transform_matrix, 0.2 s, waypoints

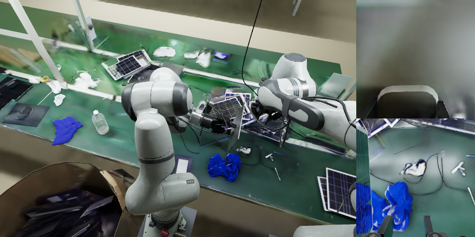R 460 -26 327, 0 0 -100, 0 -100 0, 36. L 470 80 191, 0 -99 -15, 0 -15 99, 64. Camera -236 155 1135, 58 18 -79, 30 -95 0
right matrix: 1.000 -0.002 0.005 0.460 -0.002 -1.000 0.001 -0.026 0.005 -0.001 -1.000 0.327; gripper: 0.036
left matrix: 1.000 -0.003 0.002 0.470 0.002 -0.147 -0.989 0.080 0.003 0.989 -0.147 0.191; gripper: 0.064

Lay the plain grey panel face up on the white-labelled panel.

left matrix: 1.000 0.001 0.002 0.465 0.002 -0.061 -0.998 0.021 0.000 0.998 -0.061 0.182; gripper: 0.025
